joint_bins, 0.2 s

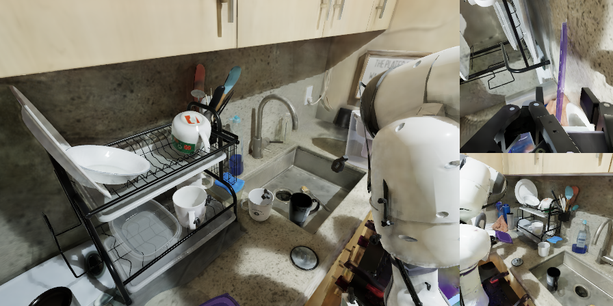R joints 34 42 37 -148 -134 79 94, 305 404 68, 94 30 -17, -25 26 -93, 45. Camera 221 597 638, 57 -64 -52, -75 -66 -1

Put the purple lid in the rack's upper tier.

128 129 126 131 126 130 128 129
